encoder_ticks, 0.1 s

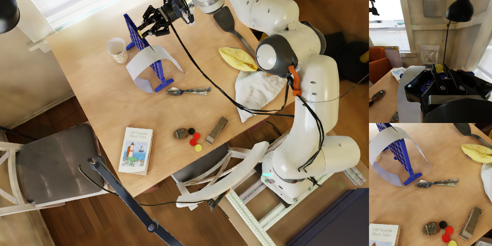R joints -27 55 27 -75 61 101 58, 735 144 276, 5 99 -14, 100 -5 -1, 30. Camera 161 366 1236, 19 -13 -97, -60 -80 -1
1743,2674,2350,1200,2738,3195,2708,30

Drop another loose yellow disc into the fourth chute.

1743,2681,2349,1200,2736,3196,2698,0
